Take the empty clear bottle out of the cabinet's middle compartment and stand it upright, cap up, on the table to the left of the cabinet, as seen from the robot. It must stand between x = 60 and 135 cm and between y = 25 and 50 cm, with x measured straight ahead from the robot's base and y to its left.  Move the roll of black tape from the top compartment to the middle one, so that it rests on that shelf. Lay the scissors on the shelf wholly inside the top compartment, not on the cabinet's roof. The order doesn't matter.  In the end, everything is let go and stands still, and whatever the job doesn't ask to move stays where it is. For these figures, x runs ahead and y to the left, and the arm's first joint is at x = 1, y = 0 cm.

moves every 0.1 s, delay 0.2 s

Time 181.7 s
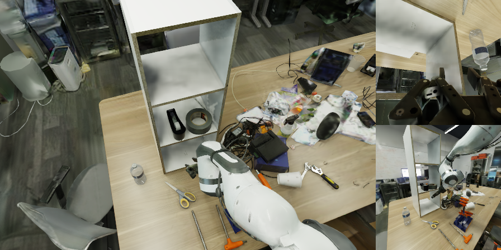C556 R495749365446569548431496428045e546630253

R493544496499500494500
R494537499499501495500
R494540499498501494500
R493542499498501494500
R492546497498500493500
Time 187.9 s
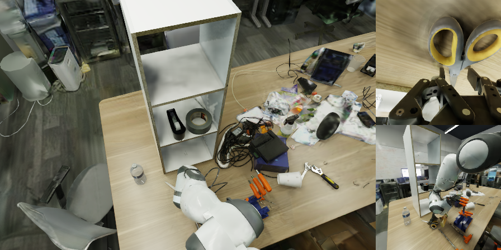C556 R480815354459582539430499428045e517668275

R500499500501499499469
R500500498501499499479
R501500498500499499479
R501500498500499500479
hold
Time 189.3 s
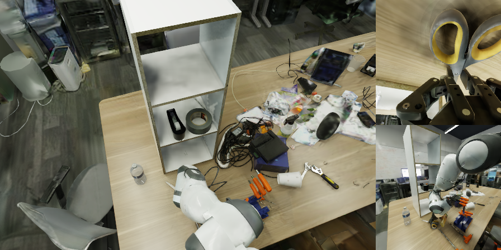C556 R480813355458582540432501427021e517667274

R503460495498503500490
R504475493498503500490e508479490
R504486493498502500490
R503491493
R502491495
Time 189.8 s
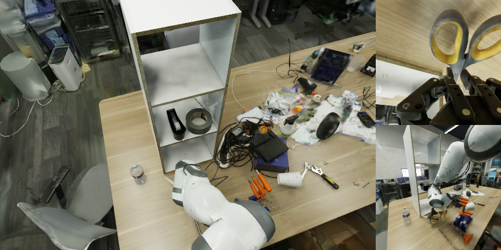C556 R479800356458581541432501427021e521658271

R501489496
R500489497
R500490498
R500494498
R500498498
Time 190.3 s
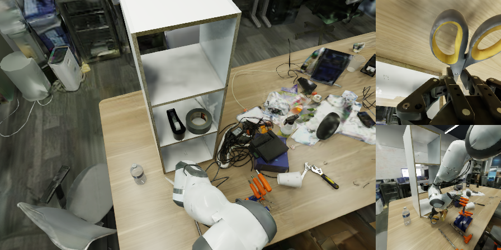C556 R480799355458581540431500428021e521657271

hold
R501503499
R500503501
R500502501
R500502502
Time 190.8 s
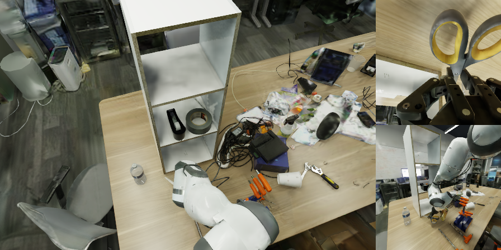C556 R480797354458582540431500428021e522655270

R500502502
R500502502
R500502502
R500502502
R501490502
R503479502500500501490
R506455503499499502490
R508433502499499503490
R512417500500499505490
R514409497500499505490
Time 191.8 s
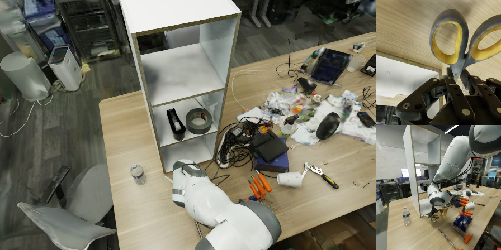C556 R481793356459582539431500427021e524653268

R516409491499499505490
R516412487498498505490
R515416484498498505490
R514419482497498506490
R514421482497499506490
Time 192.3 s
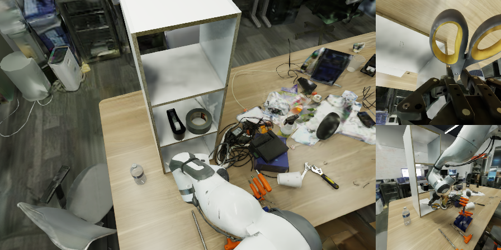C556 R484762361456580540432499427021e537637258

R516422483496499505490
R517422484496500505490
R517423484497501505490
R517424485497502504490
R516426485497502504490
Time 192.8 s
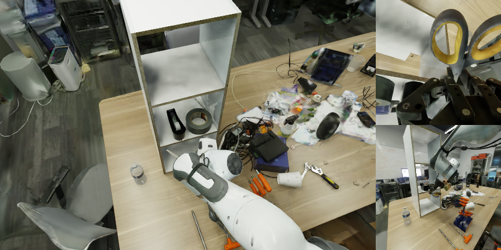C556 R488731361453578541432498427021e547625241

R517427487497503503490
R518428488498504503490
R519428490498506502490
R518427493499506502490
R517427495499507501490
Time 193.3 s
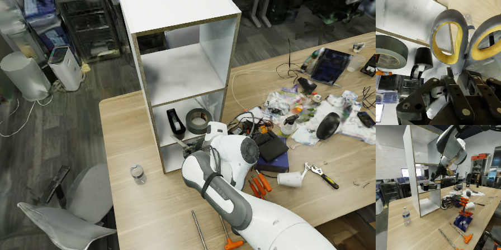C556 R493701361453575546428498430021e556620226

R516427497499508501490
R514431501499509500490
R513435505499509500490
R510444512499509500490
R507451519499508500490
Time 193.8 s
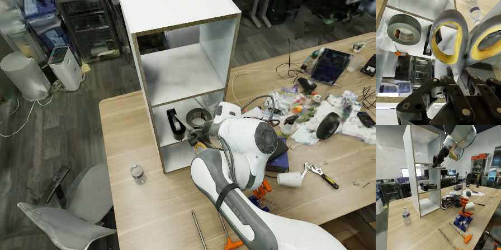C556 R498671361457572554421500438021e560619215

R503460528498507500490
R499467536498507500490
R494478546498506500490
R490487552497506500490
R491496547497504500490
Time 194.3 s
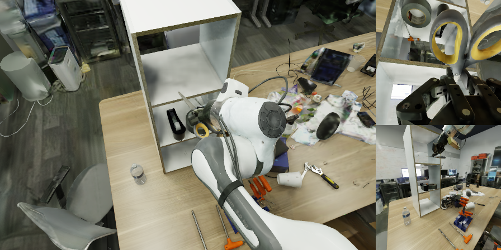C556 R500652367462569561416501446021e559619214

R489501549496503500490
R488504550497503500490
R488504551497503500490
R486506553497503500490
R485508555497502500490
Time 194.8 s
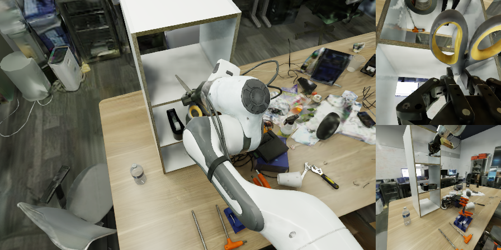C556 R496647383465568565412502452021e555621230

R484509556497502500490
R488509545497501500490
R487509545497501500490
R485508546497502500490
R483508549497502500490
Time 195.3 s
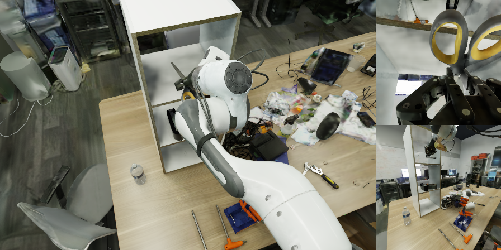C556 R492648398467567567411502454021e551626245

R485508542
R486511543498501500490
R488512541
R489512539498502499490
R491511532
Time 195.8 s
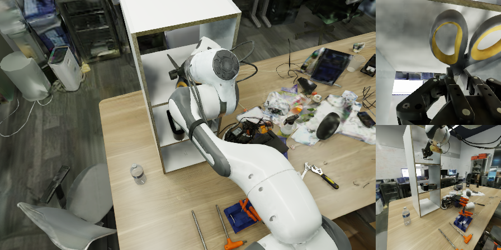C556 R486649413467566568410500456021e546635260

R493514525
R495517518
R497517513
R499518508
R500517505
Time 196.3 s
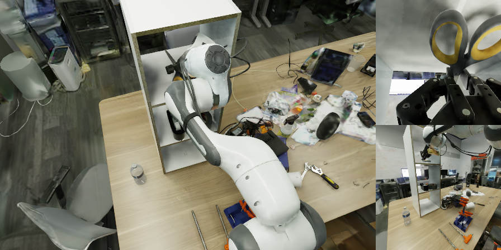C556 R483652422468565568410500457021e542644269

R501516503
R502516502
R502517502
R502518502
R502516502
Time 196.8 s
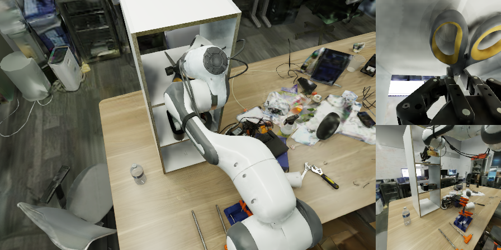C556 R483656423468566568410500457021e542646271

R502513501
R502513501
R502513501
R502513501
R502513501
R502512501
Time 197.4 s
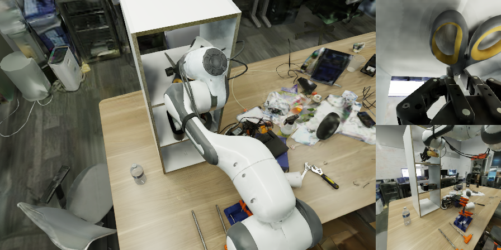C556 R483657423468566568410500457021e542646271

R501510501
R501507500
R500503500
hold
R499498499
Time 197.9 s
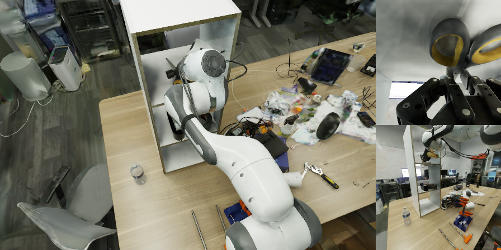C556 R483660424469568567409501458021e541646271

R499498499
R499497499
R499497499
R499497500
R499497500
R500497500
R500498500
R500498500
R501498500500500500523
R501498500500500500523
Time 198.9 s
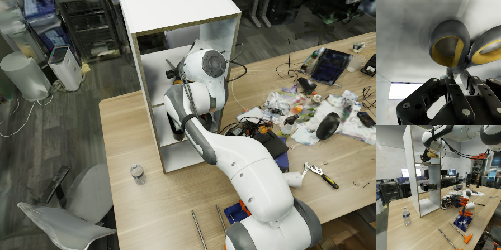C556 R483660423469568567409500458021e541646271

R500498500500500500523
R500499500500500500513
hold
hold
hold
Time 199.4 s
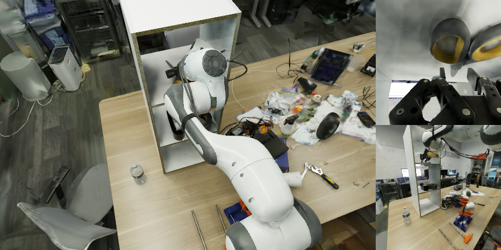C556 R483659424469567567409500458044e541646271

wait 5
R501496497
R502491495
R507481485
R512472476
R518473463
R522479452
R524487447
R525492443
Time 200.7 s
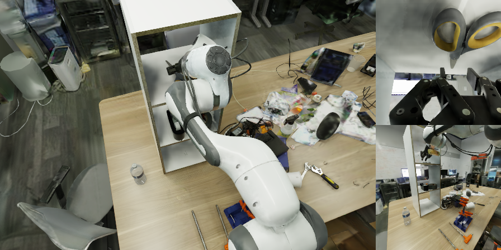C556 R485652420468566568409500458043e543642267

R526494442
R525496443
R519499456
R516500459
R513501464
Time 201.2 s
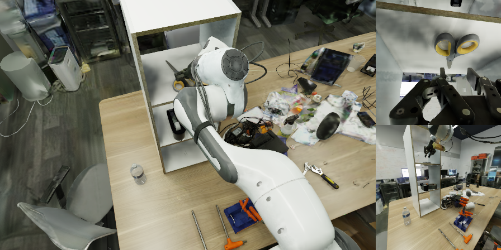C556 R492647406469568567409500458043e548630253

R512501468
R511500471
R509499474
R507498477
R504499482
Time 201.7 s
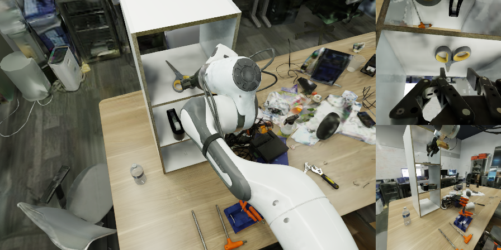C556 R497646396469568566409500458043e552625242

R503499484
R503499486
R503499486
R504498485
R503498486
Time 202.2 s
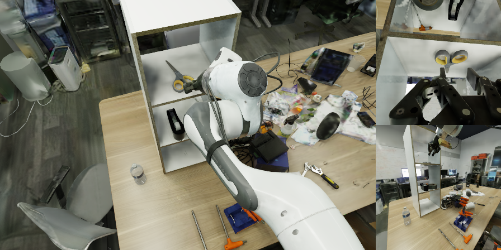C556 R499645391469569566409500458043e553623236

R502498489
R500499491
R499500493
R499500494
R499500495
